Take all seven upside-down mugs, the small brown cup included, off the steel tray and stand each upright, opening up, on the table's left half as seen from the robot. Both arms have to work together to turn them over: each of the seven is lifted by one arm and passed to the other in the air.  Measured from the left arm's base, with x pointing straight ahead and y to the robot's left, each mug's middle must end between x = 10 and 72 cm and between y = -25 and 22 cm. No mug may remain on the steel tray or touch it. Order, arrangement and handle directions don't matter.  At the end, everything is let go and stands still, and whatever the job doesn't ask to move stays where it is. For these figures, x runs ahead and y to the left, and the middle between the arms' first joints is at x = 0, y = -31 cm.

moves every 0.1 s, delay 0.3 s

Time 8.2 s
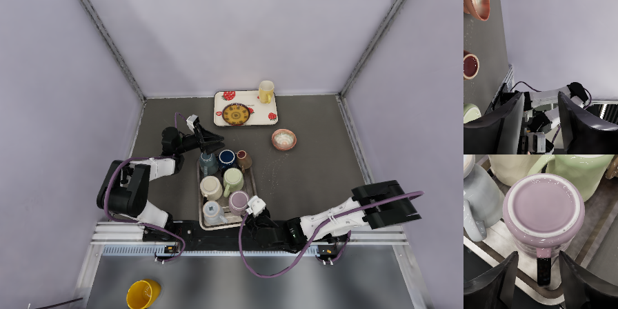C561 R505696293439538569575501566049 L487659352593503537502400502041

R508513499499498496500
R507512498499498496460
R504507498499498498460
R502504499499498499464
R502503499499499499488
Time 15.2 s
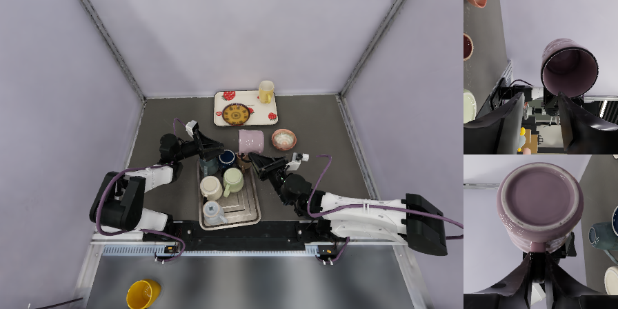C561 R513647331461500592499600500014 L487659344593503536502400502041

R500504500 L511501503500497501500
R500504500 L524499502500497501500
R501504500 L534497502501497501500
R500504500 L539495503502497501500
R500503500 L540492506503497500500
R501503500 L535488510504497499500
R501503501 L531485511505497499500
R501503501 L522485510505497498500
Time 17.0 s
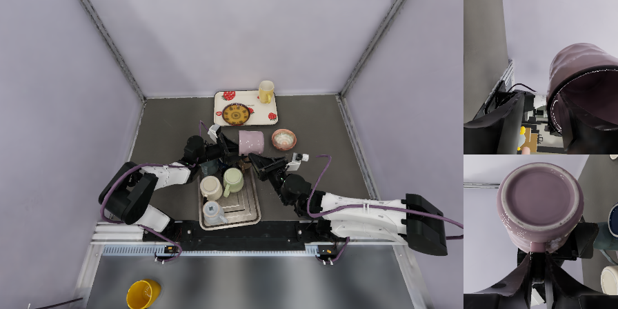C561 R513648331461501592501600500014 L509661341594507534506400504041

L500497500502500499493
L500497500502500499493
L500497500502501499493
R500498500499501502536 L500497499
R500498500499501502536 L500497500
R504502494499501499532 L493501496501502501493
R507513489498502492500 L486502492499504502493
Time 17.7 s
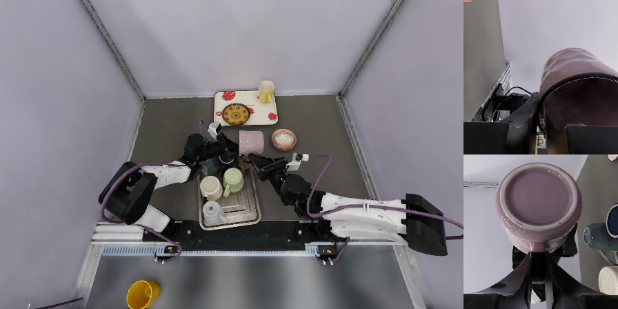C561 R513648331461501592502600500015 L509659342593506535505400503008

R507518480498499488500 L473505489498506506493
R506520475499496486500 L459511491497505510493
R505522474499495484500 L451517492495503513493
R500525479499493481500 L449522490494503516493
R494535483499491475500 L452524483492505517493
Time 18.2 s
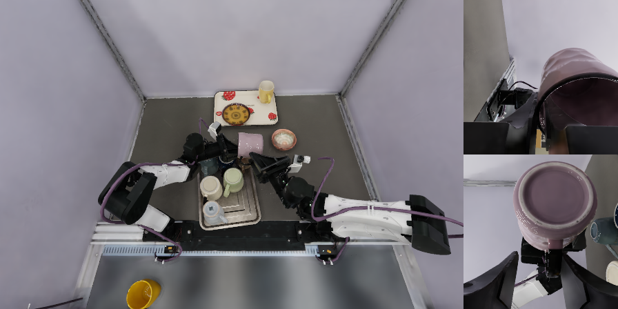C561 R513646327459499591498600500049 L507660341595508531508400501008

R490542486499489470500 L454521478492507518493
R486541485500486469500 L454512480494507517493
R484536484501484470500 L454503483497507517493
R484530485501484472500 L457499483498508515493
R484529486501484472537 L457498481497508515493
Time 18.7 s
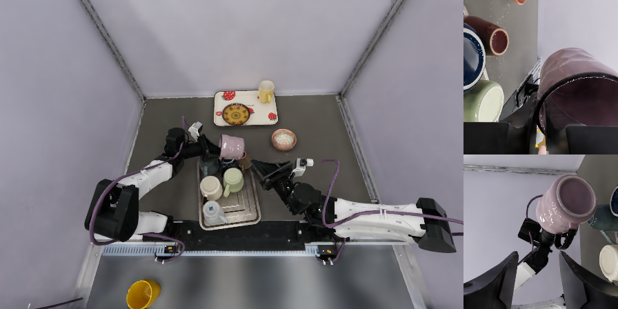C561 R513646321452501588505600501049 L487668344589529535529404504008

R484530486501484471537 L458499480496509515493
R486532488501485471527 L461499480495508513493
R487534488501485471500 L460502483494507513493
R488535488501485470500 L459506485492505514493
R489534488501485471500 L460506486492503514493
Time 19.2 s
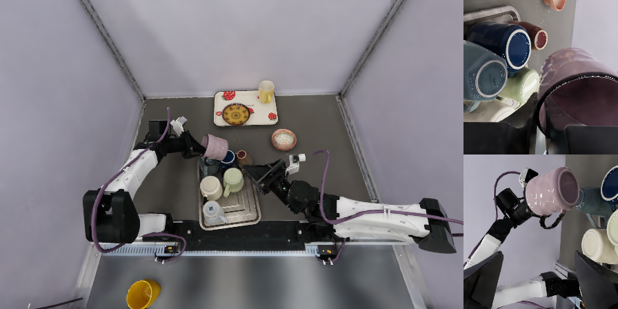C561 R508648317439509579522597506085 L469668346579548537553415498008

R490533487501485471500 L459505487493502514493
R492533487501485472500 L460504487493502514493
R493531488501485473500 L461503488492502513493
R493531488501485472500 L460504489492501514493
R494532488501485472500 L460504488492500513493
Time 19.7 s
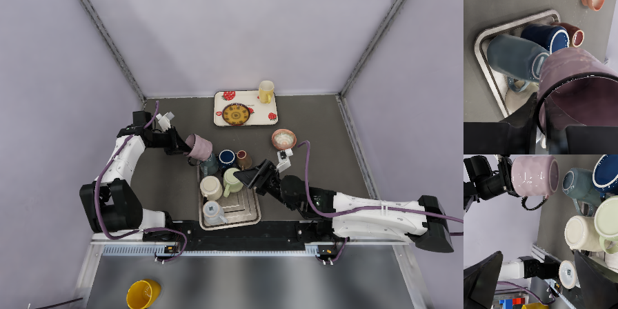C561 R501652314431521570540591512085 L451671349566565537571430495008

R494531487501485473500 L461504487492500513493
R496532487500485473500 L461504487492499513493
R497532487500485472500 L461504488492499513493
R498531488501485473500 L462504488492499513493
R499530488501485473500 L461504489493498513493
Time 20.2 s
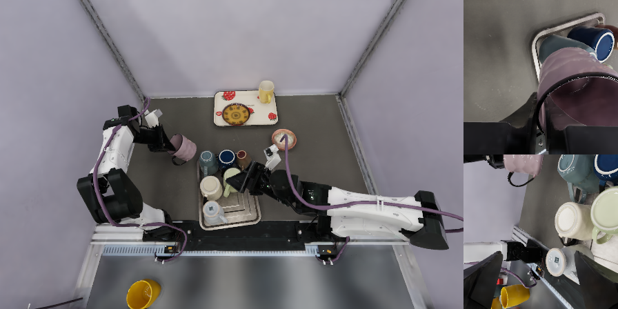C561 R496655311427533559554582521085 L433673352548579538586450494008

R500531487501485473500 L460504490493498514493
R500530487501485473500 L461504489493498513493
R500529487501484473500 L460504491494498514493
R502530487500484473500 L459504491495498514493
R503529486500484474500 L460504493496497514493
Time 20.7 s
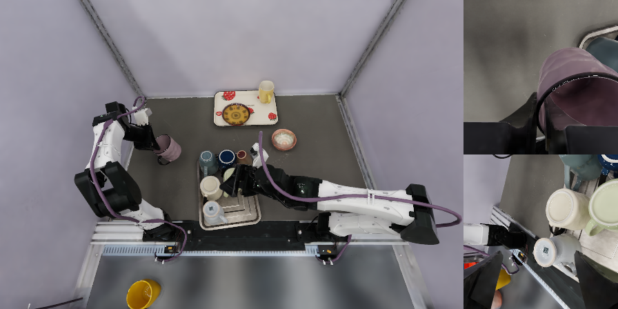C561 R491659308427547549565570531085 L415675355528588539596472495008

R503529485500483472500 L459506496497497514493
R502530483500482471500 L458509500499497515493
R504527484500484474500 L468508499499497511493
R505529482500482472500 L473516499499497508493
R507529481500481470500 L479524497499497506493
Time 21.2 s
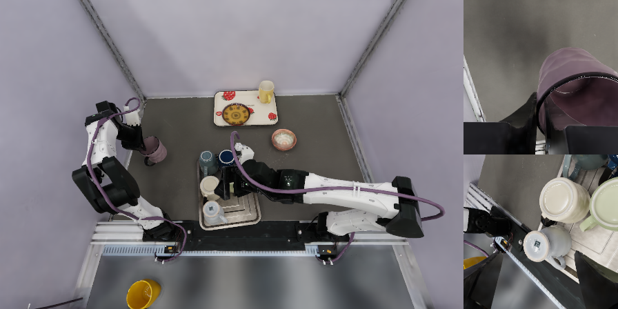C561 R486662307431560540572556541085 L399678356508592538600492496008

R503528480501479468500 L488538494498497502493
R504530479500478467500 L495550489496497499493
R508531478500478465500 L502549486494497497493
R511530479500478465500 L504543486495497496493
R512528479500477465500 L505529486495497496493
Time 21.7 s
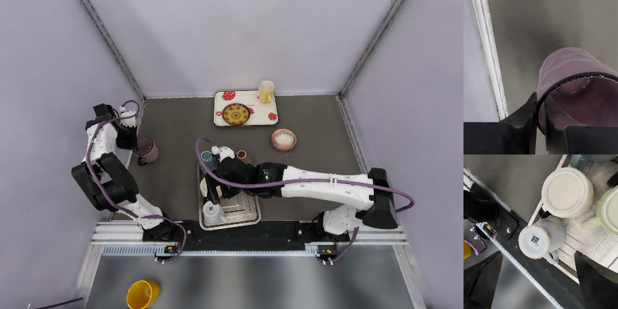C561 R479666303439573530574540554085 L389685359496591541600506497008

R513527479500477464500 L506520485496497496493
R513526480500478465500 L506513485496497496493
R514525481499478466500 L506510485495497496493
R516523482499481469500 L506508484495497495493
R517520484499483472500 L506507484495497495493
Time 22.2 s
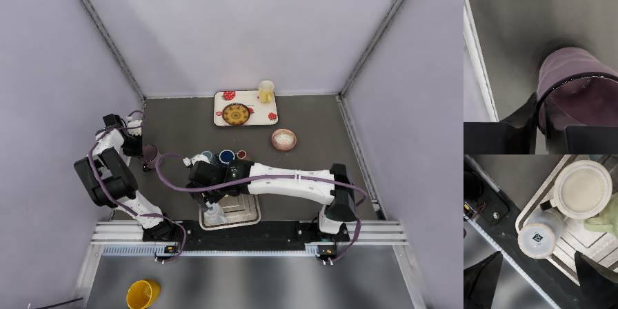C561 R471671299454586521568520570085 L389697358497592539600505497008

R518516486499487477500 L506507484495497495533
R518514488499490481500 L507507484495497495533
R521512490499492483500 L509502481493497494529
R523510492499494485500 L513496477491498493500
R524510492499495486500 L513481479491498494500
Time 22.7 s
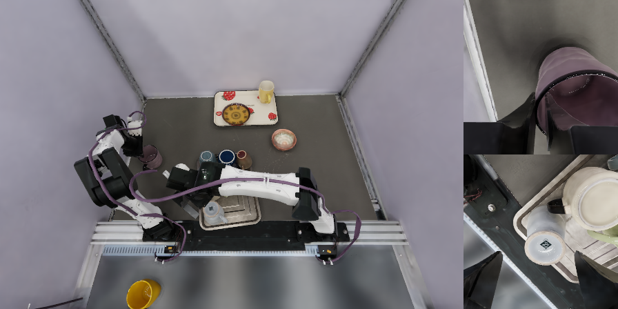C561 R465675296467593516559507580085 L388697358496592539600505497024

R524511492499495486500 L511467484494498495500
R523511492499495487500 L508458491497499497500
R523510492499495487500 L505457495
R521510493499496488500 L505463495500499498500
R518508495499497490500 L505470494
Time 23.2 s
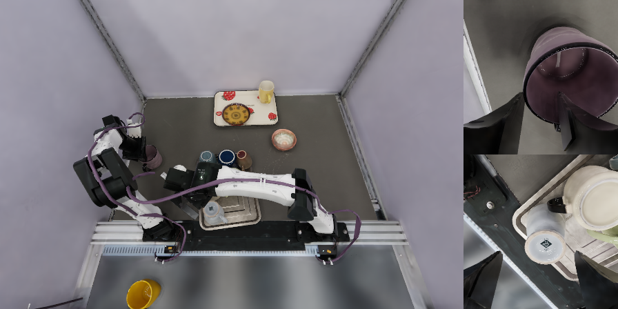C561 R465675295470594515557506582085 L390695353500595532600501498039

R514505497499499492500 L505475494
R510501499499500495500 L505477495
R506499500 L505481496
R503499500 L504482498501499499500
L503484499
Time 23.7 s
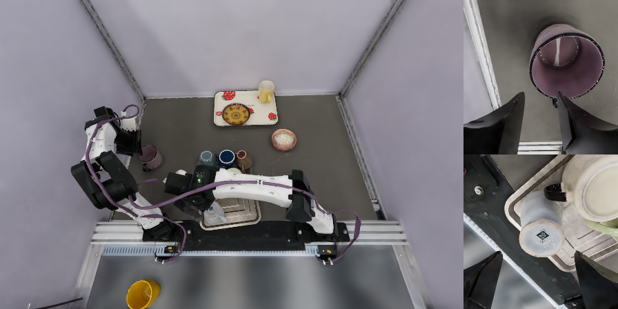C561 R469678293478597513554501584085 L390685354499595532600501498039

L502482501503499500500
L501480503503499500500
L502483501
L503484500
L503488499
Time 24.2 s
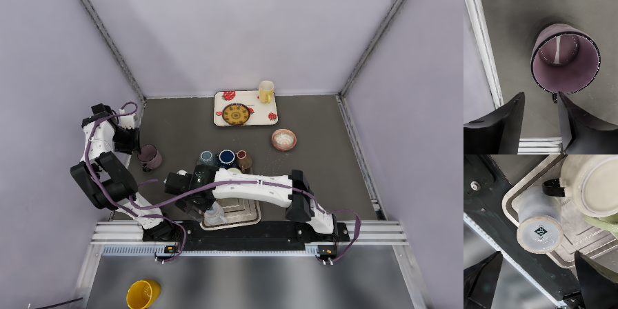C561 R470678293480597513554500584085 L390682354499594533600501498039

L504489498
L504489498
L504489498
L503490499
L503492499
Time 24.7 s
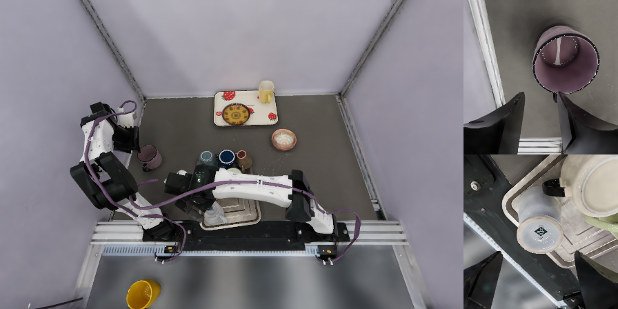C561 R470678293480597513554500584085 L389680355499594534600502498039

L502496499
hold
hold
hold
hold
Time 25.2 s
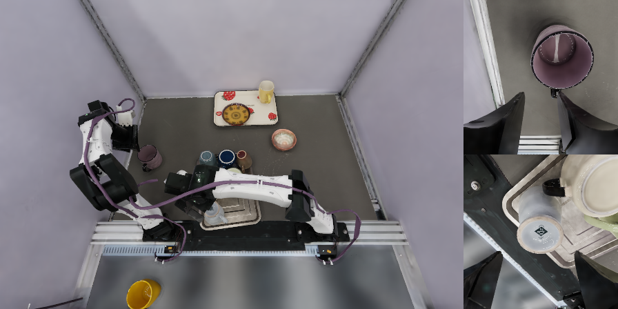C561 R470678293480597513554500584085 L390677354499594535600501499039

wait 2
R501504500
R503508500
R505517499
R505523498
R501522499501500504500
R495520500501500507500
R491517501501500508500
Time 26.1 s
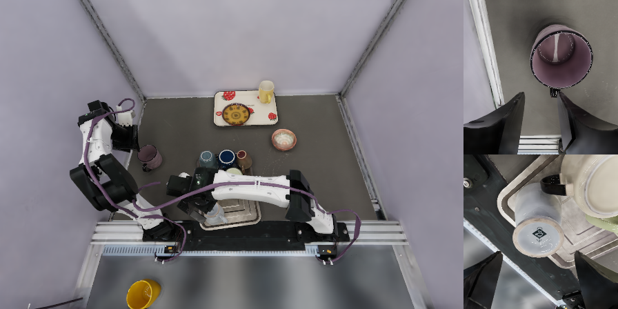C561 R472684293484598512554499584085 L390677354499594535600501499039

R490515501501500507500
R490510501501500507500
R492505501501500506500
R494502501501500505500
R495498501501500504500
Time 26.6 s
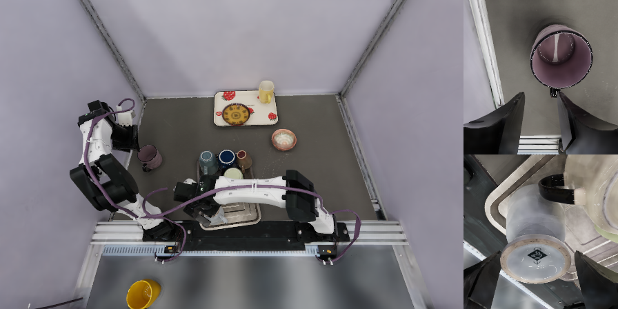C561 R474694292484598512554499584085 L390677354499594535600501499039

R496496501501500504500
R497496501501500503500
R498496501501500503500
R499496501
R499495501501500502460
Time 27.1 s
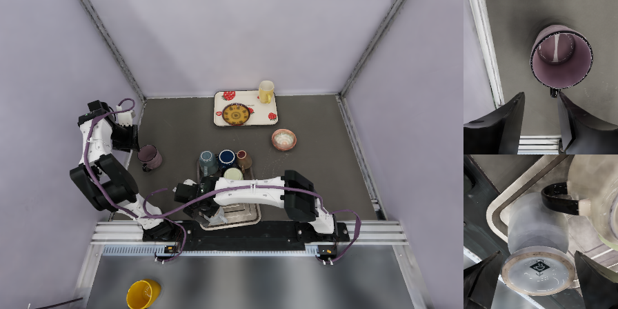C561 R472696292482598512554500584085 L390677355499594535600501499039

R499495501501500502460
R498496501501500502460
R498497501501500501460
R498497501501500501460
R498497501501500501460
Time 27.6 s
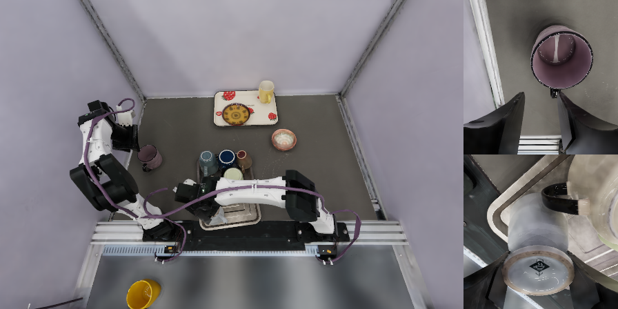C561 R472696292481597512554500584063 L390677355499594535600501499039

R503490500500500499490
R507484499500500497490
R510469499500500496490
R510455499500500496490
R508454499
R506452499
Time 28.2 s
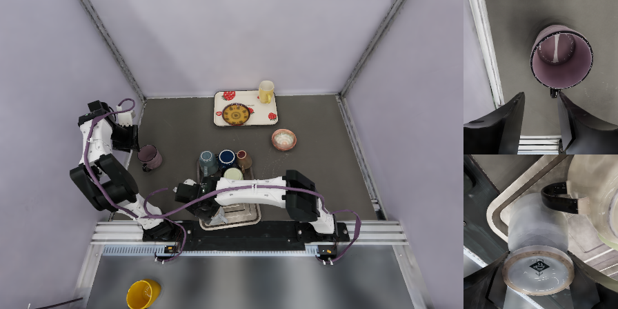C561 R473695292482598512554500584063 L390677354499594535600501499039

R508453499499500498490
R506451499499500499490
R502454502497502504490 L509499499500500496500
R501460505495503506490 L519498498500499491500
R503475504494503504490 L520498498500499490500
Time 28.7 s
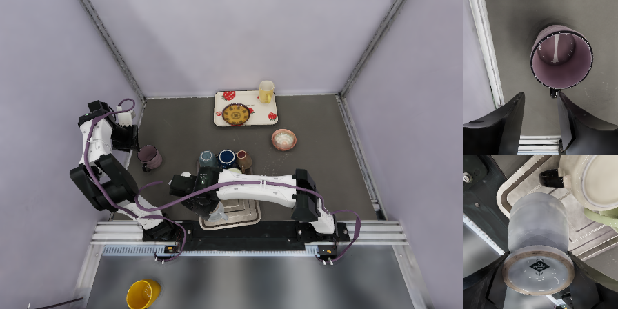C561 R473678293480597512554500584063 L390677354499594535600501499039

R503476508493504509490 L533495497499499485500
R503476512491505515490 L544492497499500480500
R503477509492504516490 L543492497499500481500
R505476513491506520490 L548489498500500479500
R503479515490506523490 L552486499501500477500
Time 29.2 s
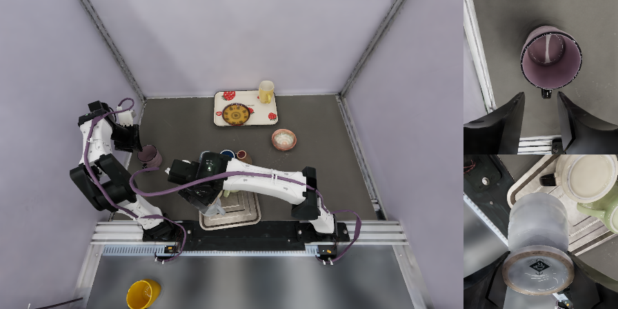C561 R473666296473596511556507582063 L394677354506593536600493501039

R500487511490505520490 L548485499501500479500
R501488513488505521490 L551484498501500478500
R500486517488506523490 L554482498501500476500
R499489514489505521490 L549483497501501479500
R502485515488506523490 L552481497501501477500
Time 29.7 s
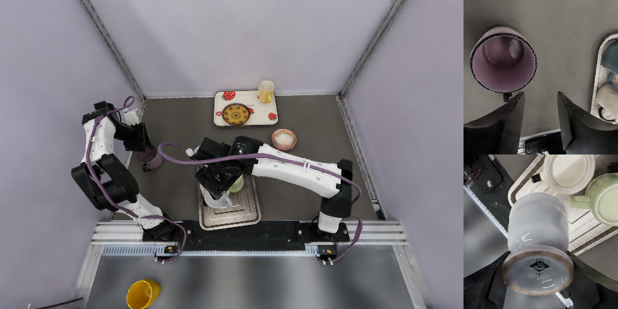C561 R482660303458591506562523575063 L407676355526590536596471502039

R501482517488506525490 L554480497502501476500
R498484512489504523490 L548481497501500478500
R500482514488504524490 L550479499502500477500
R500480517488504526490 L551478503504500476500
R498483513489503524490 L545480503504500479500
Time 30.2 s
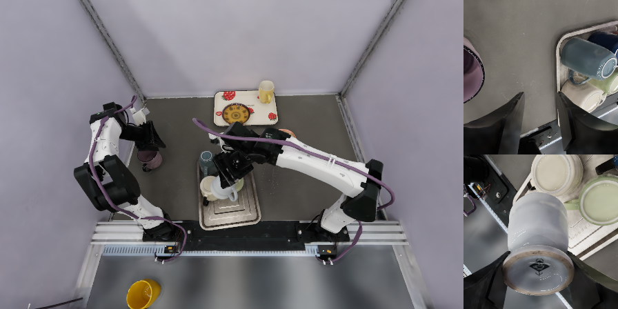C561 R490659311443582503564542564063 L422673355546581535586449503039

R501481515489503525490 L548478503504501478500
R501478518490504527490 L549475505505500476500
R498479513491501524490 L544477504505500479500
R501477516490502525490 L547475505505501477500
R502475519490502527490 L547472507506501476500
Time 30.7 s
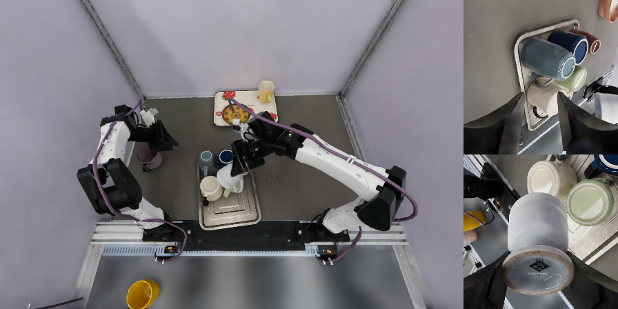C561 R498658319429570503562561550063 L437670355563568536572431504039

R501478514491501525490 L542474506506501479500
R505477516491501525490 L544472505506501478500
R505473518492501527490 L545468507507501477500
R504473514493500525490 L540469506508501478500
R507473516493501526490 L543466505508502477500
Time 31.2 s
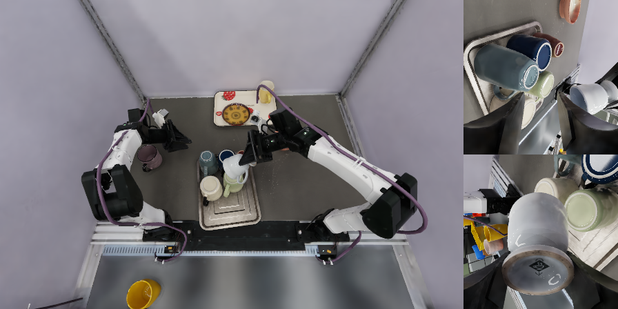C561 R505656328417555507554577535063 L452667355577552538554416505039

R509472518493501527490 L543463504509502476500
R507473514494499525490 L538464503509502479500
R511472517494500526490 L541463499510503478500
R514471519494501526490 L542461498511502476500
R512474515496499523490 L536466496510502480500
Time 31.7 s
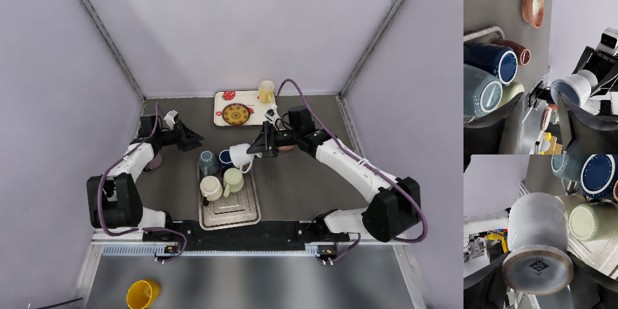C561 R511653337408538514540589520063 L467664356586531540532405505039

R513476514496499522490 L537470497508501480500
R512478513497499521490 L532476502506499481500
R512484512496498519490 L530483502504498482500
R510490511495498516490 L527487502503498485500
R509493511496498513490 L522485502504498488500
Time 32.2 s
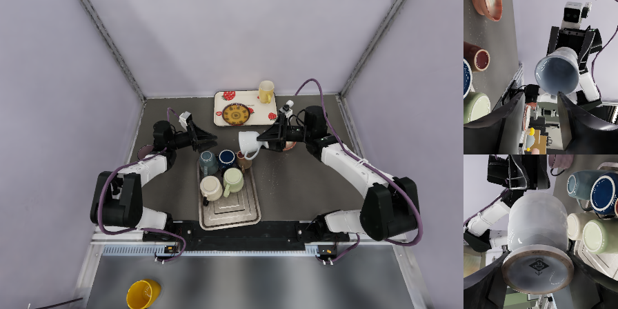C561 R519648345404518524520597509063 L481658353592509537509400500039

R507496508496497510490 L517486503505497490500
R505498506497497508490 L514490503504497492500
R504499505498497506490 L511493503503497494500
R503503504498497504490 L510496503502498495500
R503506504497497503490 L509497503501498496500
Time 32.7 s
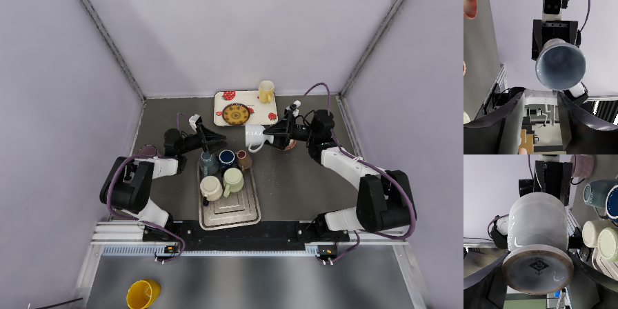C561 R523646350404504527505600503063 L490657352594497535496400502039

R503509504497498503490 L510500502500498497500
R503511505496498502490 L510501502
R501510504497498502490 L508499502
R500507504498498501490 L505499503
R500506502 L503498503
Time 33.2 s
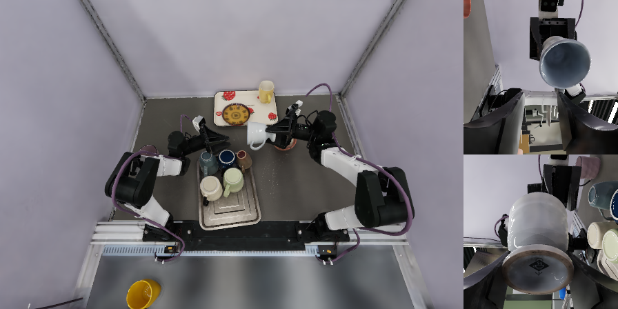C561 R525646351404501528501600501063 L493658351594494535492400503039

R500506502 L503497503
R500506502 L503497503
R499506502 L503497503
R499505502 L503497503
R500504501 L502498502
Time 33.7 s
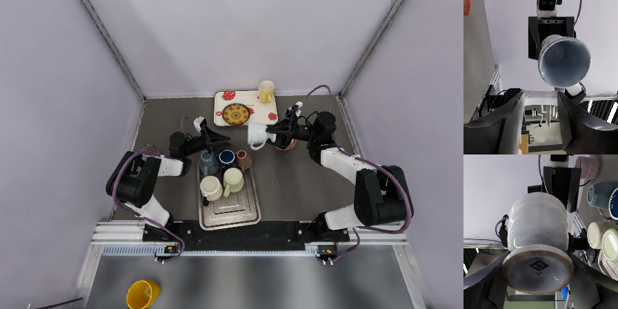C561 R525646351404501528501600499063 L493658351593494535492400503039

R500500500 L501498502
hold
hold
hold
hold
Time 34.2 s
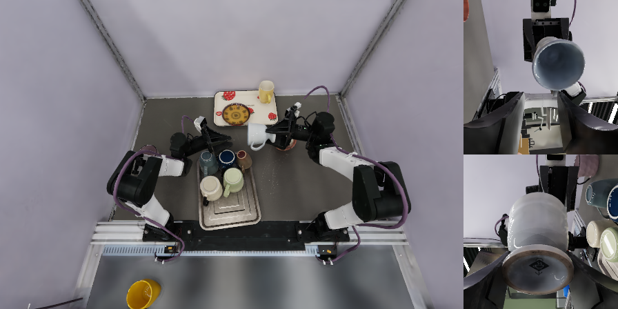C561 R525648352404501526500600498063 L494658352593492537491400502039

hold
L506500502
L512500504
L526500506500501500500
L536498508
L542496508501500500500
L542498508
L536498508501499501500
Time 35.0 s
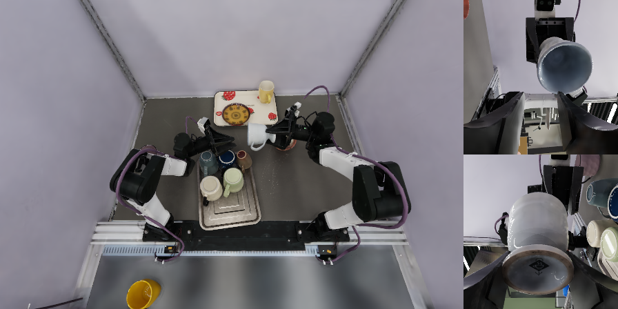C561 R525648352403500526500600498063 L499659351593492535491400503039

L531498507
L521498506
L515498504502499501500
L508498505
L504498506
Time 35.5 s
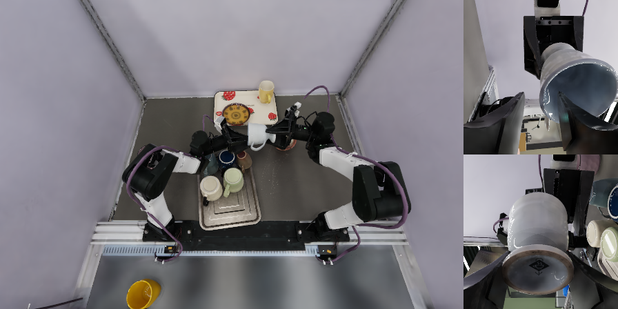C561 R525648352403500526500600498063 L514659351594492532490401504039

L502498505
L502497504
L502497504
L502496504
L502497503502500501460
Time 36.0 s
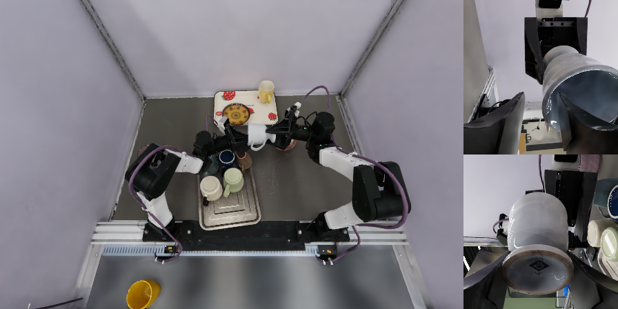C561 R525648352403501526500600498063 L517659351594492533490401505039

L501498502501500501460
L500500501501500501474
L500500500500500501493
L500500500500500501493
L500500500500500501493
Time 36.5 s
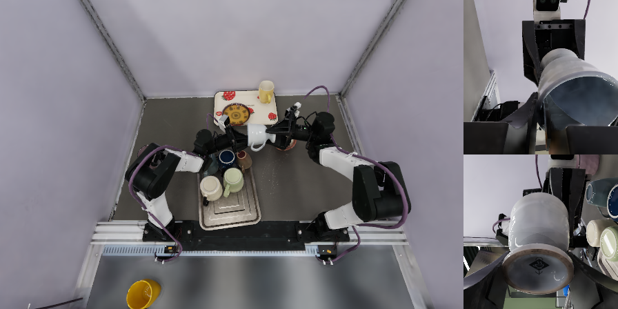C561 R525648352403501526500600498063 L517658352594492533491400503008

R500499500500500500524
R501499500501500500524
R507502497500500499522 L493503497500502502493
R513507493500499498500 L486500494501504501493
R515512490500502494500 L473504494500504505493
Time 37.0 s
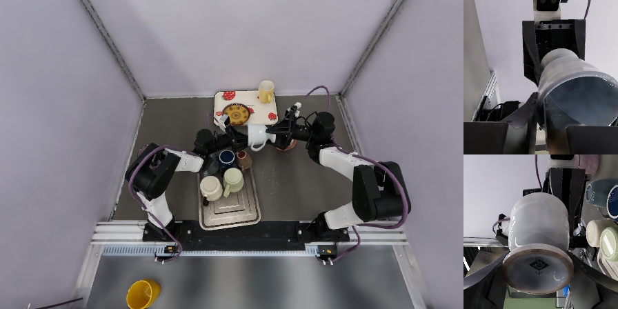C561 R525648352404501526500600498073 L517659352594494533492400503008

R516516488502505491500 L460509495499505508493
R514517485503506489500 L454512495498504510493
R506521485504507487500 L451518496496504513493
R498529487502509485500 L454520494495505515493
R492538489499510483500 L455512491497507515493
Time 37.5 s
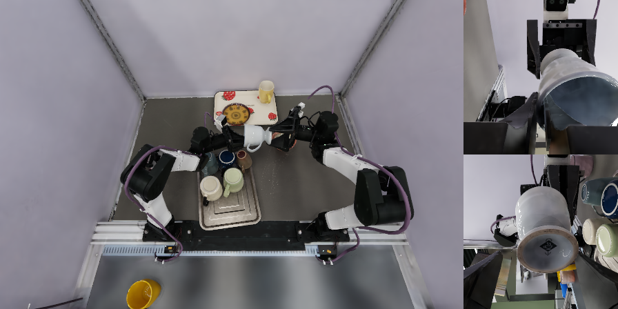C561 R529648351404504528504600499086 L511661353595499531498400503008

R492539491496508486500 L468500488501507510493
R490539490497508485500 L468495490503508509493
R488538489499509483500 L467491494504508510493
R485537486500509482500 L461489497505508511493
R484536485502510480463 L455486501505507512493
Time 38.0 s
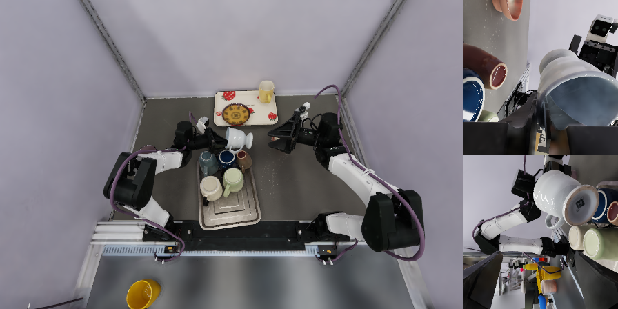C561 R528648348408512538517598509086 L494671355592523533520403512008

R485537487502511479463 L456487498505508513493
R487541488502512479474 L460489494503510512493
R488542488502512478500 L460491494502509512493
R489542489502513478500 L460494496501508512493
R490540489503513477500 L460498500499507512493
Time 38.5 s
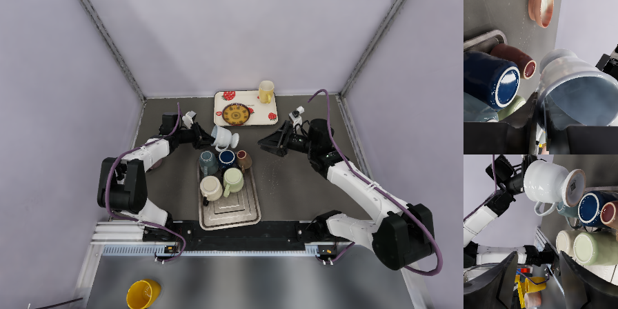C561 R519650343415522547532594515049 L477672360585541534541409508008

R490540489504513477500 L459503503498505513493
R490538490505514476500 L459505504497504513493
R491535490506514476500 L459504504498503513493
R491533491507514476500 L458503506498502513493
R490530493508514476500 L458502507498501513493
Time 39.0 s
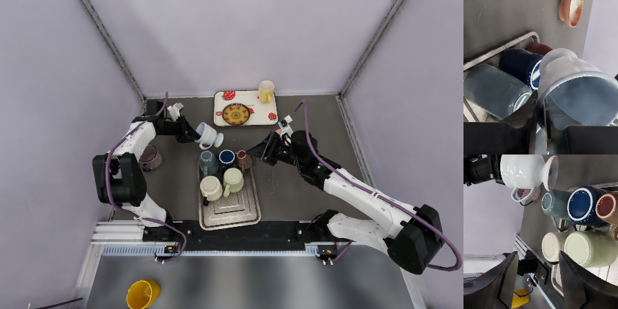C561 R510655336424532557549585517049 L460671364575557532560420501008

R489528494508514476500 L458503509498501513493
R489528493508513475500 L458503509498500512493
R490528492509513475500 L458504509498500512493
R491528492509513475500 L458504509498499512493
R492529491509513475500 L458504509498499513493
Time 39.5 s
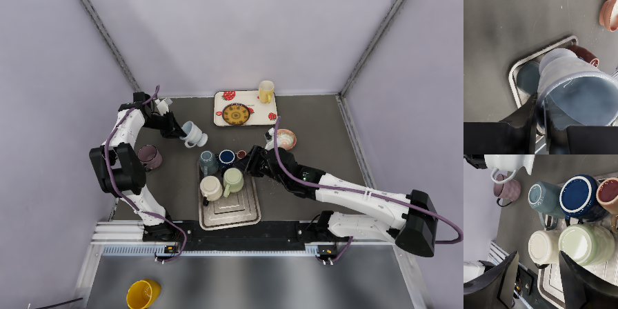C561 R500660328437541566566573518049 L443674370560573532577437498008

R494528491509513474500 L458504510498499513493
R495527490509513475500 L458504510498499513493
R496527490509512475500 L457505510499498514493
R498527489509512474500 L456506510499498514493
R500527489510512474500 L456505511499498514493
